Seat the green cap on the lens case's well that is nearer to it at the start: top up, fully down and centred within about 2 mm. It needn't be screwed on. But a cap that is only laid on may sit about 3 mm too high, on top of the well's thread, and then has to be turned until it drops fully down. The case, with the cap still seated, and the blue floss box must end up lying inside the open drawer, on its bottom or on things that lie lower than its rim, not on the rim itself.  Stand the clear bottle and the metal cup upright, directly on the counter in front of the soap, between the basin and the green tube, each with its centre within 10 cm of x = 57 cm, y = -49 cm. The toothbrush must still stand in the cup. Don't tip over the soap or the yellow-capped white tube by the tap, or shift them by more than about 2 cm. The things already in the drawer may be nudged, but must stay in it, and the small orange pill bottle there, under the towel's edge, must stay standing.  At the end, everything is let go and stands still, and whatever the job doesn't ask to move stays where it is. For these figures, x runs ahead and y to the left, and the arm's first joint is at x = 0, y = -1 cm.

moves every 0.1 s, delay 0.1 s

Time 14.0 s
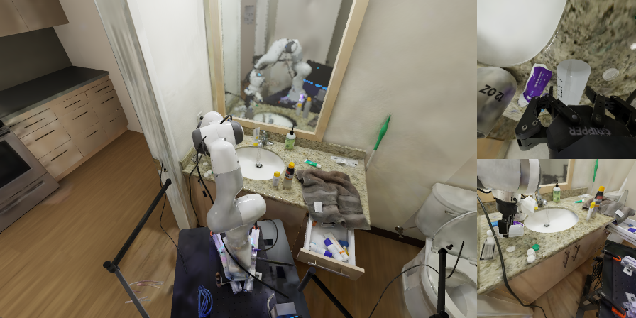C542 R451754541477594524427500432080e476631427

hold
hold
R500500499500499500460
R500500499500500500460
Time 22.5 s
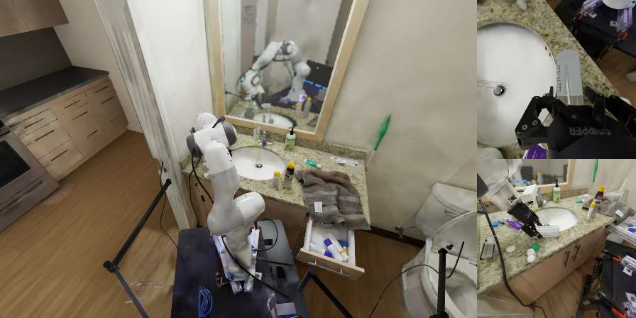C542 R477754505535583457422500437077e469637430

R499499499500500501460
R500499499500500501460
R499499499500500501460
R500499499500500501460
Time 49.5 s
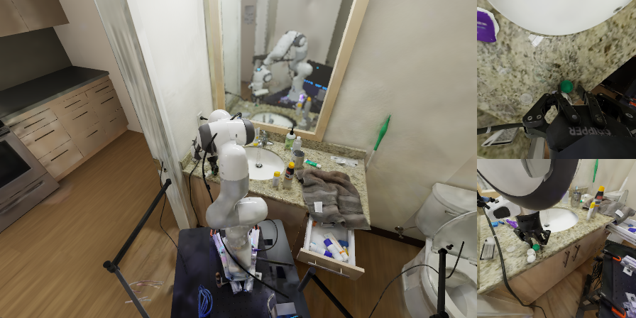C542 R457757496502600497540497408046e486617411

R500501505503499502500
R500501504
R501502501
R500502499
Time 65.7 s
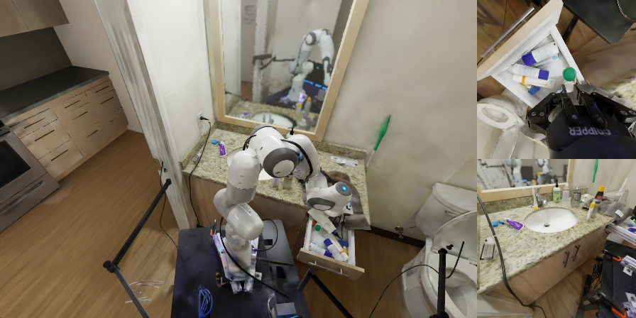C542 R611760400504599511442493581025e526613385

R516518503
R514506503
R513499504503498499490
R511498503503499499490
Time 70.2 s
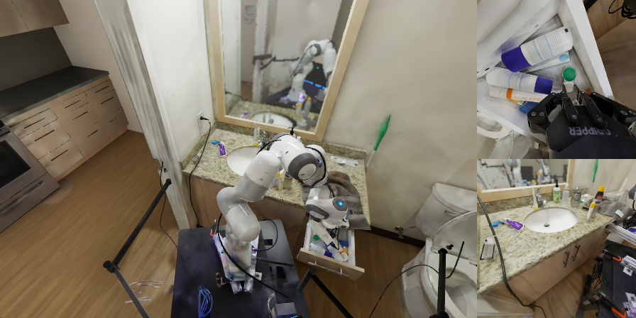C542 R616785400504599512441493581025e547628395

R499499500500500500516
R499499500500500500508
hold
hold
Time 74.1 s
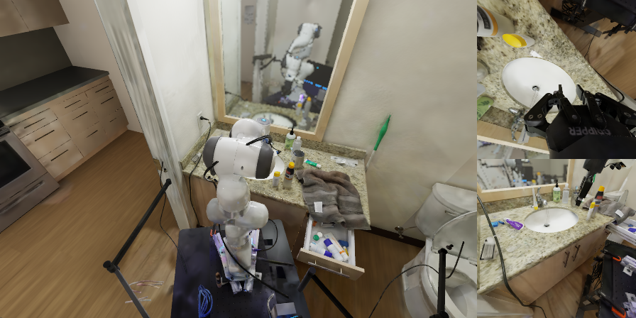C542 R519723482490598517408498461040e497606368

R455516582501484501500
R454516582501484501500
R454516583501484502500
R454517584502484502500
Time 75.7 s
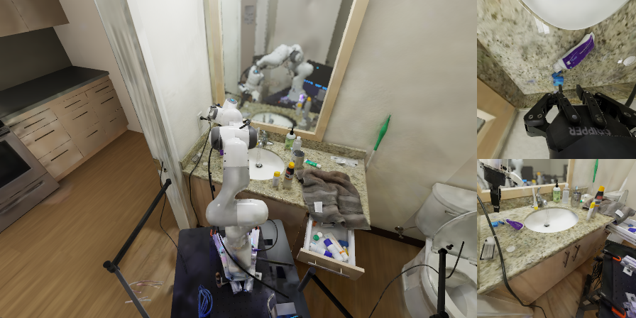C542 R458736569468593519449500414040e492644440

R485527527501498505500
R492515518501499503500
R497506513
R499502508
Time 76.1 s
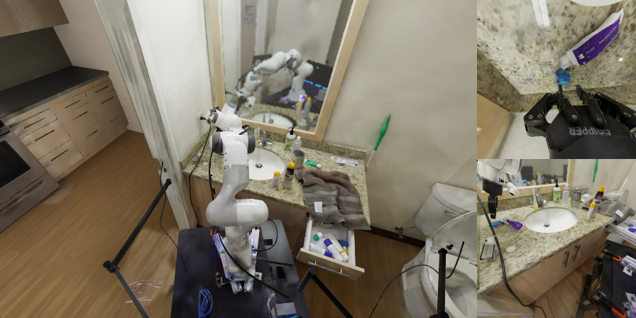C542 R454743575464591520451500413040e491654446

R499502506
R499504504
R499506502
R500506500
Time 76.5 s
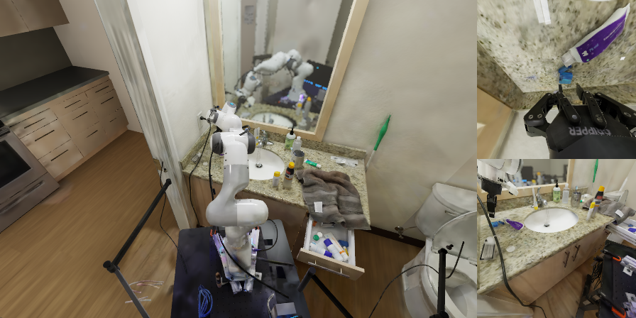C542 R454742577463591522451501413040e491656447

R500503499
hold
hold
R500498499
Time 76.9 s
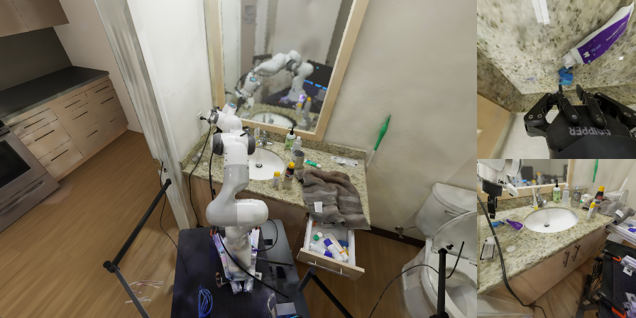C542 R454744577463590520451500413040e491658448

hold
hold
hold
hold
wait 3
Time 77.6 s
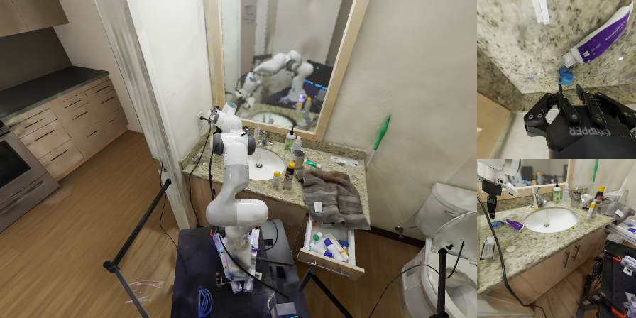C542 R453744577463591520451500413040e491658448

R501500499500501500514
R500500499500501500514
R500500499500501500512
hold
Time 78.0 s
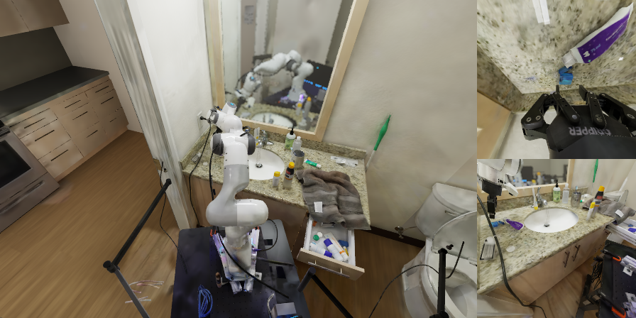C542 R454744577463591520452500412053e491658448

hold
hold
hold
hold
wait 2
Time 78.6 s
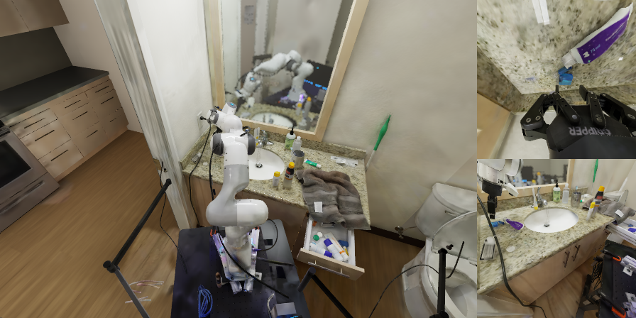C542 R454744577463591520452500413055e491658448

hold
R498506502
R495513504
R492520505
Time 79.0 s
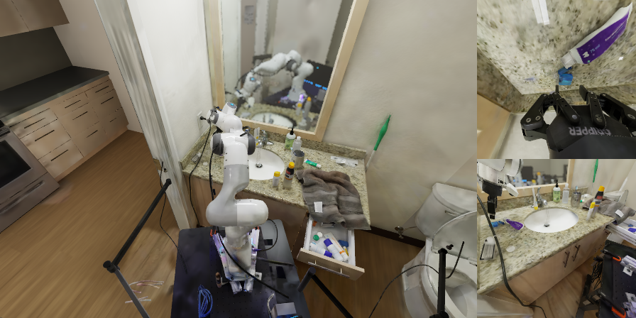C542 R453745577463591520451499413055e491658448

R490526508
R489528510
R489529512
R490525514
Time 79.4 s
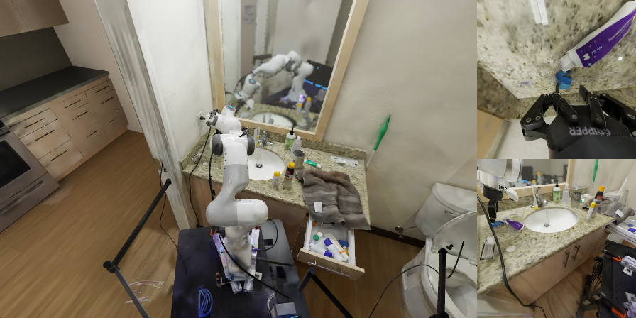C542 R451750576463591519451498413055e490660449

R491521516
R494514516
R496510514
R497510512
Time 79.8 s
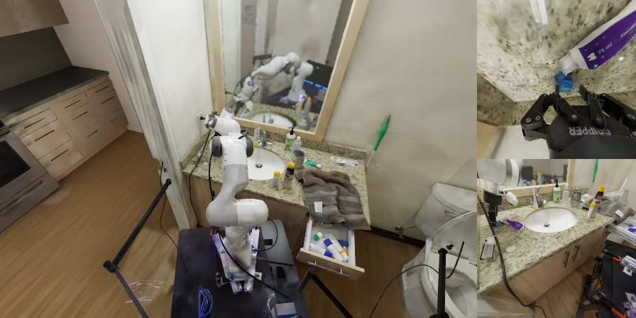C542 R449754577463591520451499413055e489663450

R497509511
R497509510
R497507510
R498504510
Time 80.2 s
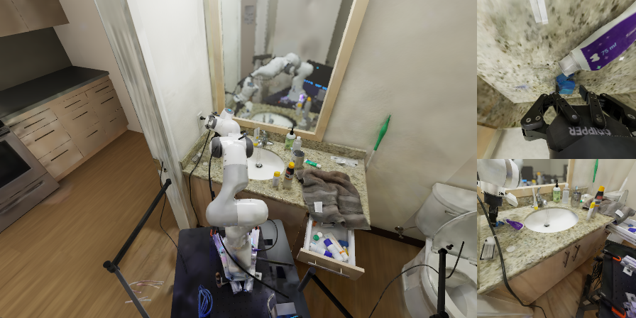C542 R449755577463591519451499413055e489665450

R499498510
R500495508
R501495505
R501495503
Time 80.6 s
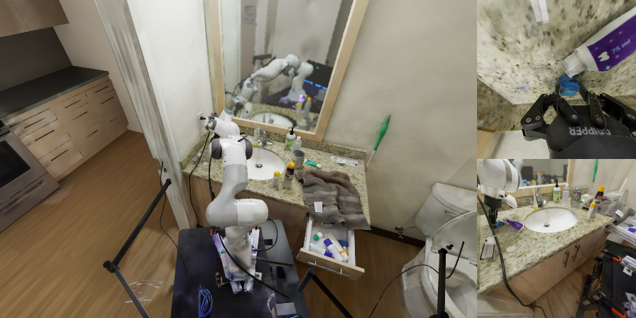C542 R448758579463591520451500413055e488668451

R501495502
R501495500
R501496499
R501497498
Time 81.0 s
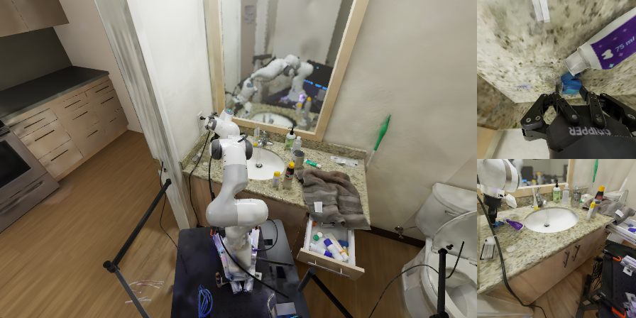C542 R449757580463590521451500413055e488669451

R501498498
R501499498
R501499498
R501499498
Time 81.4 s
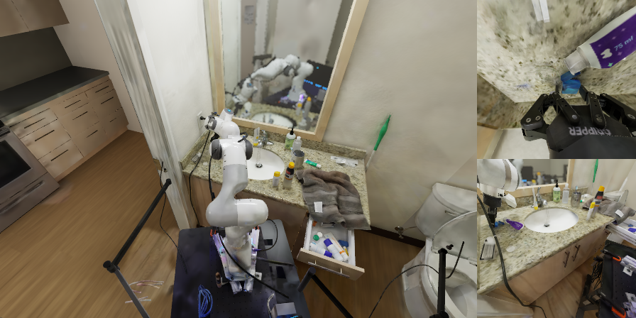C542 R449756580463591521451500413055e488669451

R501499499
R501499499
R501499499
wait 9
R500501499500500500460
R500501499500500500460
R500501499500500500460
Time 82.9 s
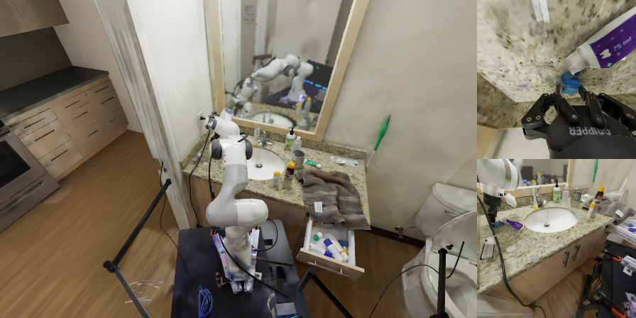C542 R449756580463591521451500413051e488669451

R500501499500500500460
R500501499500500500460
R500501499500500500460
hold
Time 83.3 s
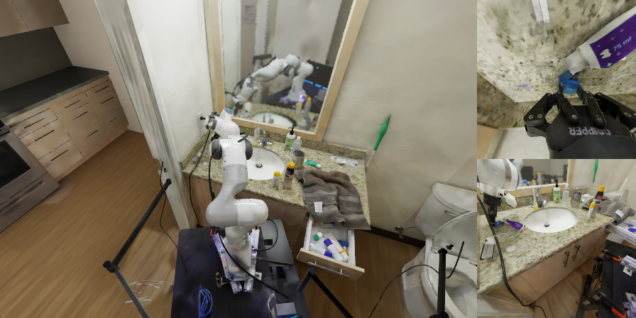C542 R449756580463591521451500413041e488669451

hold
hold
hold
R502489501
R504477503
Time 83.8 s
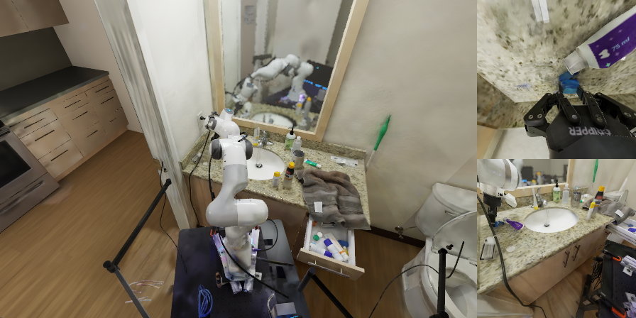C542 R449756580463591520451500413041e489668451

R511465498499500497490
R517458492497500495490
R532457475493500489490
R543459460490500485490
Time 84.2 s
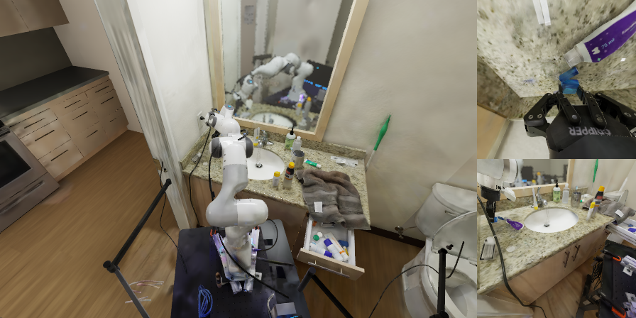C542 R452748579466592520451501413041e489663449

R550465444491504487490
R551469434494508492490
R551473424496511496490
R551475419498512498490
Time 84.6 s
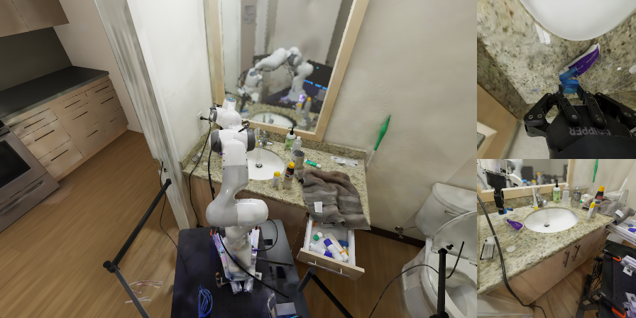C542 R467738567478597513447500415040e491647442

R549477416499513499490
R546477416499513500490
R543476418500513501490
R541474421501513501490
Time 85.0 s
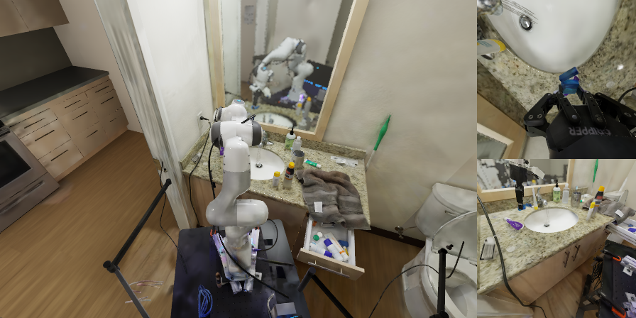C542 R485733545483598511436498423040e495626425

R541473424502514501490
R541473427502514500490
R541473429503513500490
R541472432503513500490
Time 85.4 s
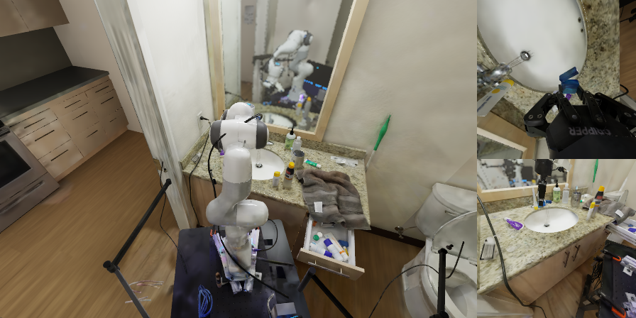C542 R500727521486598511426497433040e498614406

R542472433503513499490
R543472435503512498490
R544472435503512498490
R545471435502512497490
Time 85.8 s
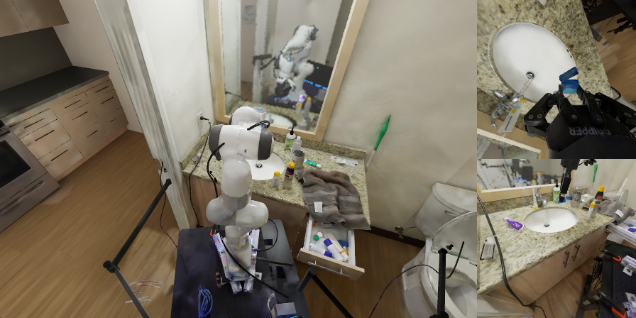C542 R515721500487598512417496445040e499608385

R546471435501512497490
R547471434501512497490
R549473436501512497490
R551475436500512497490
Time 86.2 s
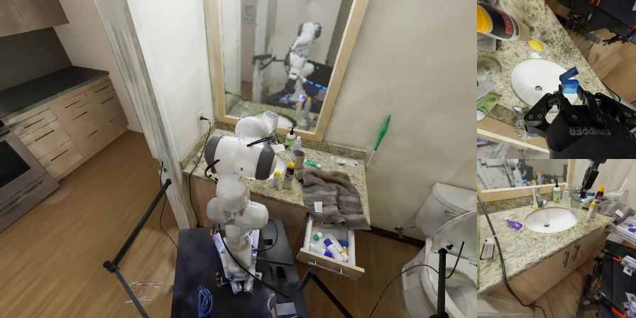C542 R530716479491599513410497457040e498607366

R553479438500512497490
R556481439500512497490
R558485441501512497490
R560487442501512497490
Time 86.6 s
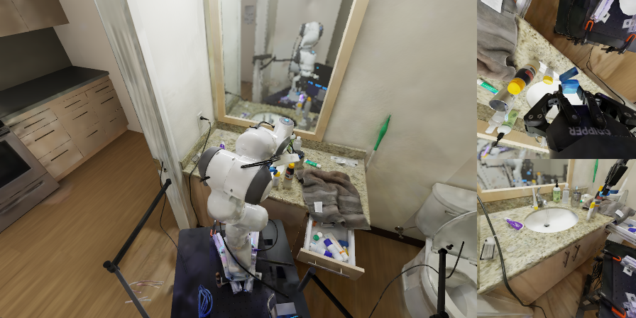C542 R546713458493599513404497471040e494609351

R563491444502511497490
R565494445503510497490
R568498447504509497490
R570501448504508497490
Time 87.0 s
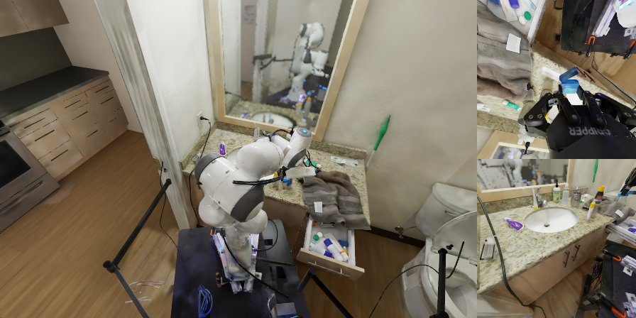C542 R563713439495599515401497486040e490612344

R574504451505508496490
R578508453505508495490
R582512455504509495490
R586515455502509495490
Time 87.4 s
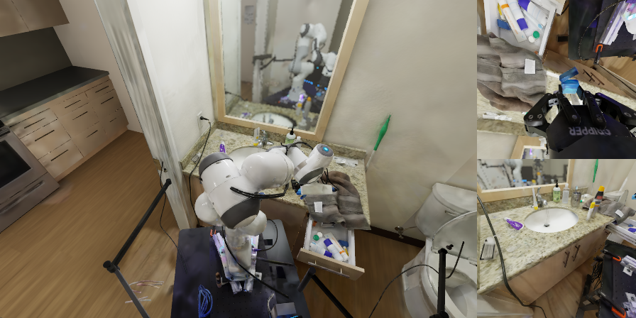C542 R579718421496598522400496498040e491612343

R590516455501509495490
R593517456501509495490
R595518456500509495490
R597519456499508495490
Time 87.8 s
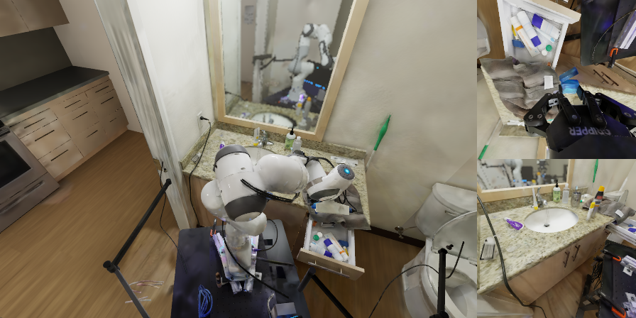C542 R597725406499596528401496510040e499610349

R597522456498508495490
R599525455496508494490
R592539462493506493490
R581554470491502494490
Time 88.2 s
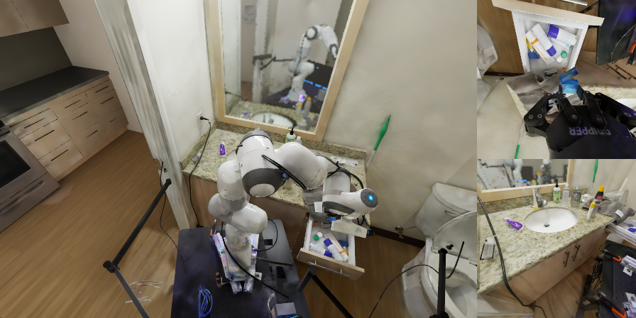C542 R617733393503593536403494524040e515609368

R561574486490498497490
R545588498491495499490
R534588506493494499490
R530581510496494499490
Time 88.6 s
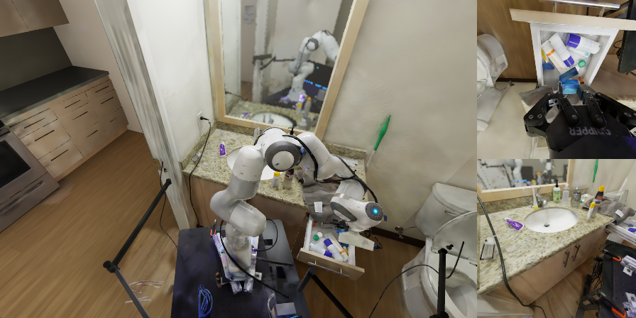C542 R628752387507595531404497529040e533619393

R530568511497495497490
R532559512498496496490
R531546511498496495490
R529537510499496495490
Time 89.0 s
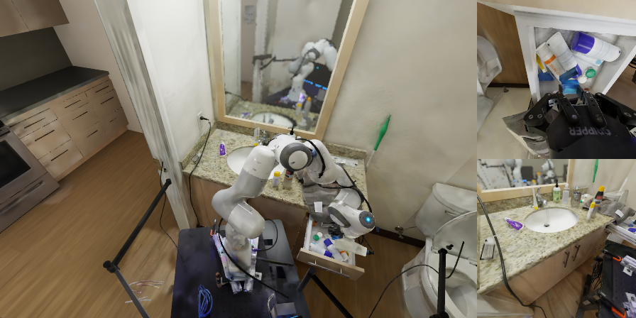C542 R629770389504596529404495528040e544630403

R527529508499496495490
R525525507500496495490
R524518506500497495490
R523513505500497495490
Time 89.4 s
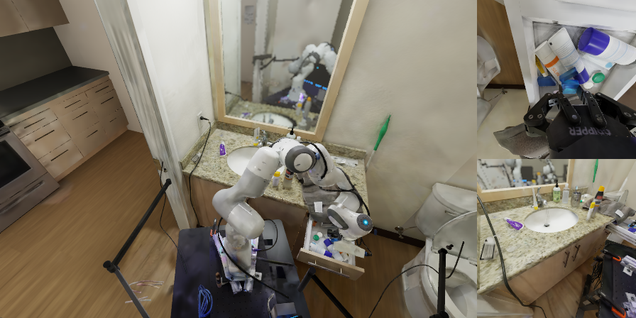C542 R631779390504596528404496527040e549636405

R521510505499497495490
R519510505499497496490
R519510505499496496490
R518510505499496496490
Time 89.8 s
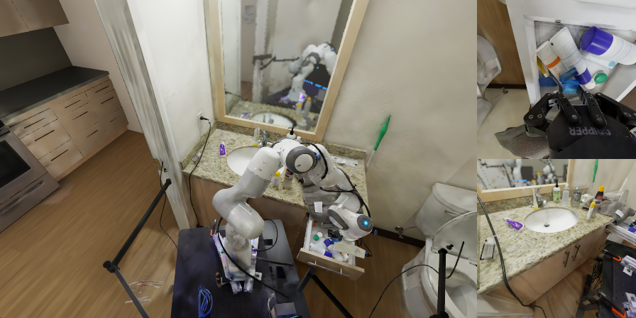C542 R632780390504596529404496527040e550637405

R516510504499497496490
R511508502
R506504501
R504500501
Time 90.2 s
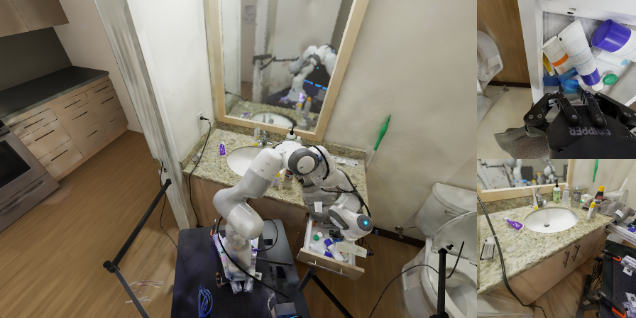C542 R636783391507596528403500525040e552639405

R502496501
R500496500
R498497500
R498497500
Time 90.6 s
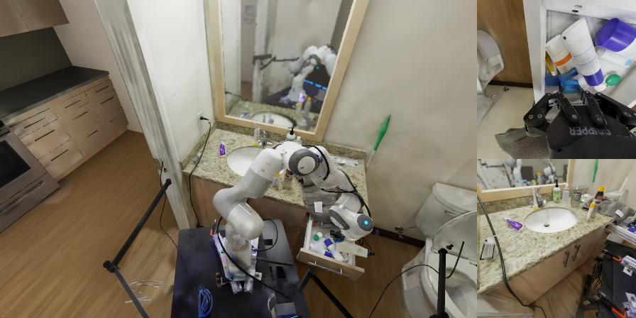C542 R637783392507596527403500524040e553640406

R498497501
R498497501
R498497501
R498497501
R498497501
R498497501501500500514
R498497501501500500511
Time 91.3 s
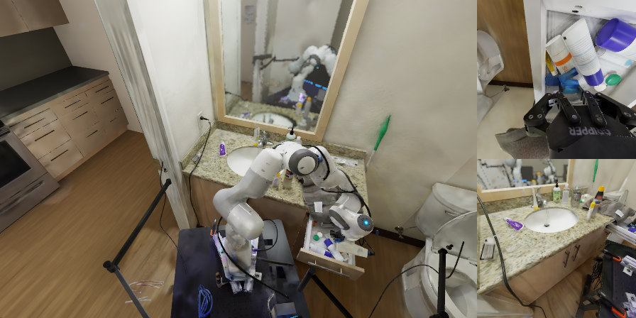C542 R637783392507596528403500524040e553640406

R497498500501500501511
R497499500501500501505
R497500500
R497500500
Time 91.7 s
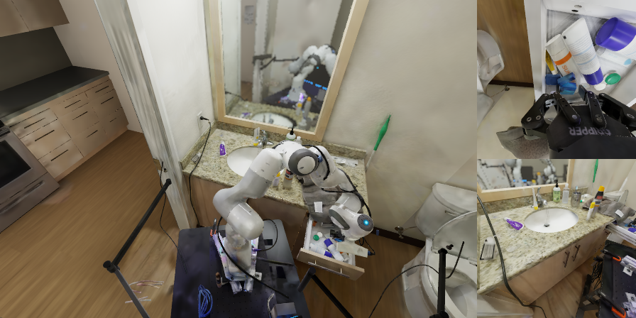C542 R637782392507596528403500525051e553640405

hold
hold
hold
hold
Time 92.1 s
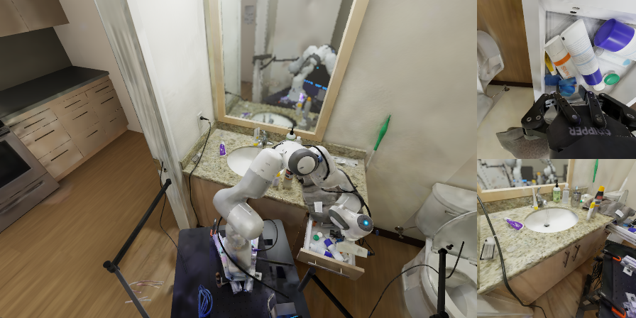C542 R637782391507596528403500525051e553640405

hold
R499491499
R499481497
R498469494
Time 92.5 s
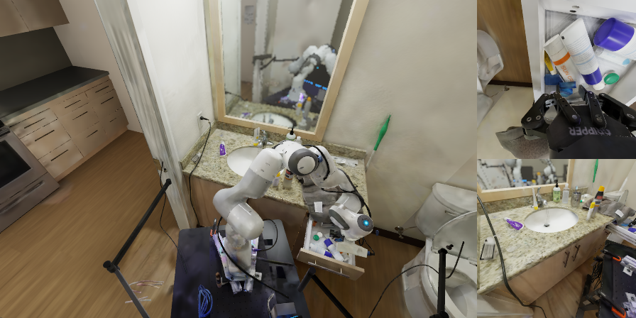C542 R637782392507596529403500524051e552639405

R496460491
R493450488
R490443487
R489448490
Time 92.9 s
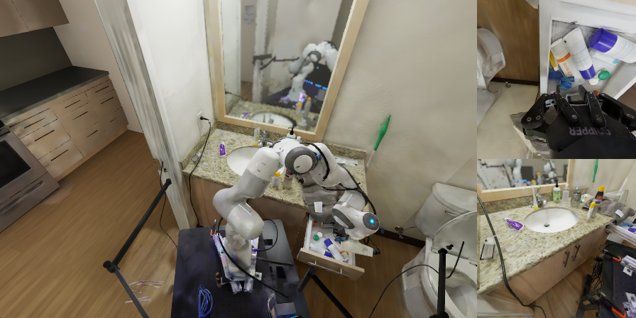C542 R637771388507595529403501522051e548633401

R489455494499503501500
R490472498499503502500
R491486501499502502500
R494496501498502502500
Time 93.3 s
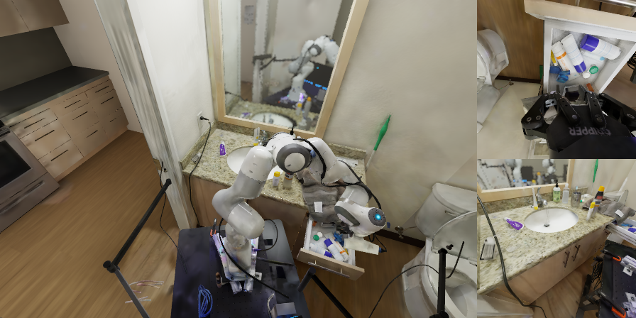C542 R636758385508595530403501523051e541625396

R496500500497502502500
R498501499497502502500
R499500499497502502500
R500500499498502501500
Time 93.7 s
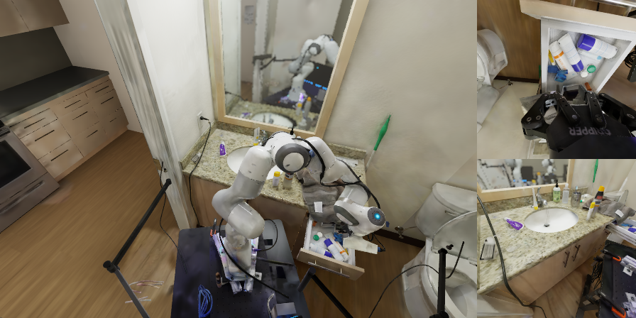C542 R634757386508595530403500523051e540624396

hold
R501501498
R501502498
R501502498
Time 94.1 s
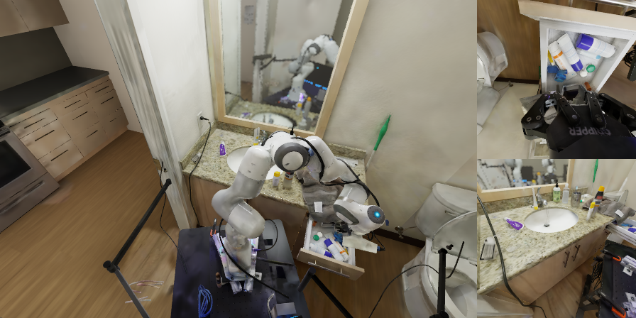C542 R634757386507595529403500525051e539623397

R501502499
R501502499
R502502499
R502501499
R502500500
R502500500
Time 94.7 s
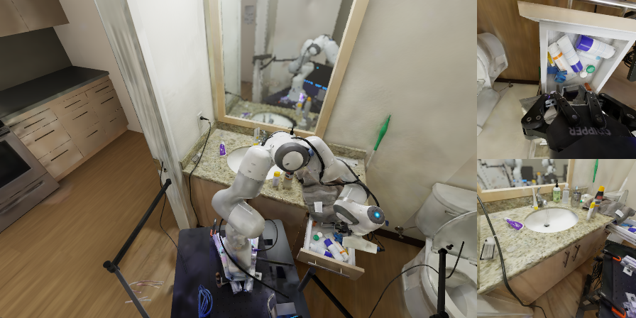C542 R634758386507596529403500525051e540624397

R503499500
R503499500
R503499500
R503499500
R502500500
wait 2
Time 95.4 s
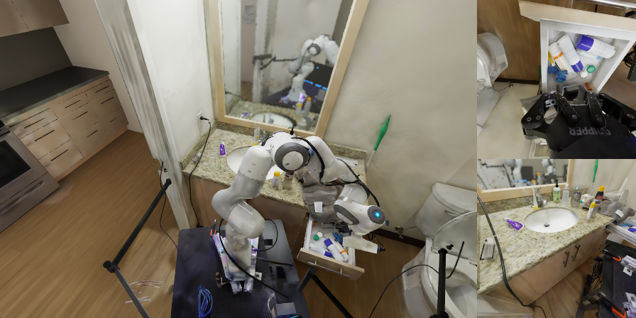C542 R634757386507596529403500525051e540624397

hold
hold
hold
hold
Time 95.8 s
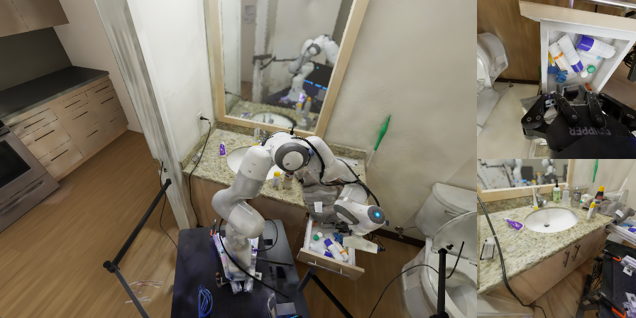C542 R634757386507596528403500525051e540624397

hold
hold
hold
hold
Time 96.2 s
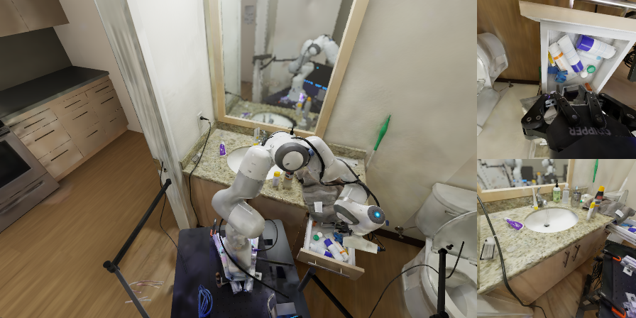C542 R634757386507596528403500525051e540624397

done
